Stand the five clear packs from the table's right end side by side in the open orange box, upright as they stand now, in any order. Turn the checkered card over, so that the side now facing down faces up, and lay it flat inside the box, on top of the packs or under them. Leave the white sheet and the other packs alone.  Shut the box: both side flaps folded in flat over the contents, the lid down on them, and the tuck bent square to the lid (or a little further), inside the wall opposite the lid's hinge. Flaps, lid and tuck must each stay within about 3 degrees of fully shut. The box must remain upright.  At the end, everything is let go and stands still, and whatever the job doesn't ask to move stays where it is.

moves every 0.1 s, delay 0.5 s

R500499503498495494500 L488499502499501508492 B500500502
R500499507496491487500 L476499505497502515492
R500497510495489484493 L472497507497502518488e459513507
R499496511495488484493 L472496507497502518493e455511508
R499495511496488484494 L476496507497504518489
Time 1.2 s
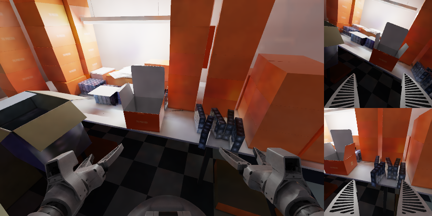C532 R572602337504537593600502496119e547560176 L445604340506538592594466508119e452561177 E500533

R499495511496489484500 L475496508497504518493
R499496511496489484495 L472496508497503519489
R500495512496488484500 L472496508497502519493
R500495511496488484495 L472496507497502518489
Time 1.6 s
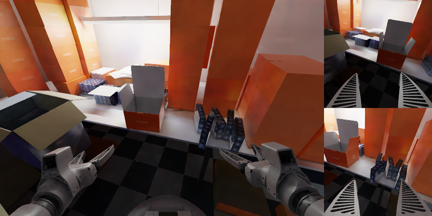C532 R572602339499543590599485508113e557567179 L435604342499542591599486508105e443565179 E500533

R501494511496489483500 L471496507497503518493
R501495511496489483495e559502551 L470497507497503519489
R502494512496488483500 L471499506497502519492
R499496511495488484495 L471499506497502519489
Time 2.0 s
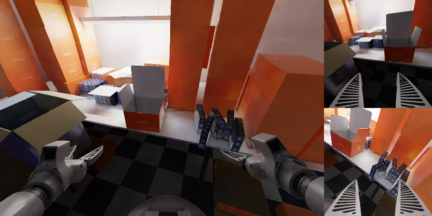C532 R572602343495550586591466525107e577577190 L424604345491545589599512504090e429568184 E500533

R500497511495488484500 L470499506496502519493
R502495512496488483495 L469499506496502519489
R502497511496488483500 L470498507497503519492
R501498510495488484495 L470499506496503518489
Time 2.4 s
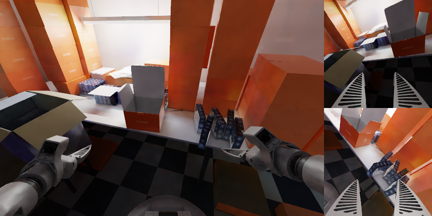C532 R573602346494558581576449541100e599580207 L413603347483545588593537500075e417568190 E500533

R501498510495488484500 L471499505496502518493
R502497511496488485495 L470500505496502519489
R501497511496487485500 L470500505496502519493e475479515
R499500509496485486500 L470500505496502519489
